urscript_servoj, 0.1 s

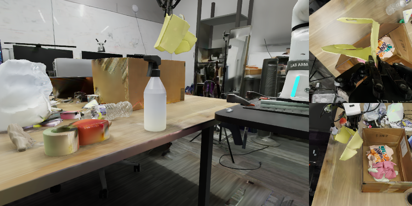R joints 21 -1 0 -105 -2 110 50, 549 197 477, 10 4 -99, 50 86 9, 8. Camera -143 883 199, 74 -65 -18, -66 -75 0
servoj([0.3606, -0.0240, -0.0058, -1.8301, -0.0336, 1.9137, 0.8799])
rq_move(231)

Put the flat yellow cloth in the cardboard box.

servoj([0.3501, 0.1113, -0.0156, -1.6565, -0.0570, 1.8796, 0.7870])
rq_move(255)
